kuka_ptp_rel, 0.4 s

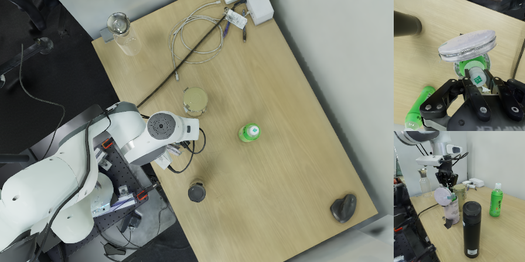R joints -1 -16 -1 -160 1 148 -12, 387 -13 203, 4 -1 -100, -14 99 -1, 32. Camera 399 -127 1361, 4 6 -100, 81 -58 0

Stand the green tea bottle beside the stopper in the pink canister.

GRIP(49.0)
